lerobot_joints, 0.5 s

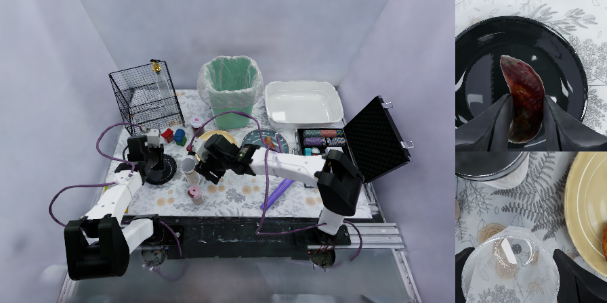R joints 60 103 75 -19 -5 -6, 219 106 117, 25 62 -74, 93 -37 1, 58. L joints 4 63 32 -16 3 5, 282 321 84, 68 1 -73, -2 -100 -2, 22. Camera -119 25 848, 50 1 -87, 0 -100 -2
{"right_j1.pos": 60.5, "right_j2.pos": 103.5, "right_j3.pos": 74.9, "right_j4.pos": -19.0, "right_j5.pos": -5.5, "right_j6.pos": -5.7, "right_grip.pos": 63, "left_j1.pos": 3.6, "left_j2.pos": 63.1, "left_j3.pos": 31.9, "left_j4.pos": -15.8, "left_j5.pos": 2.7, "left_j6.pos": 4.6, "left_grip.pos": 24}

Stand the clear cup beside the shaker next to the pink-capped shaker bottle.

{"right_j1.pos": 64.5, "right_j2.pos": 95.2, "right_j3.pos": 61.5, "right_j4.pos": -12.3, "right_j5.pos": -3.7, "right_j6.pos": -3.2, "right_grip.pos": 19, "left_j1.pos": 3.6, "left_j2.pos": 63.1, "left_j3.pos": 31.9, "left_j4.pos": -15.8, "left_j5.pos": 2.7, "left_j6.pos": 4.6, "left_grip.pos": 19}
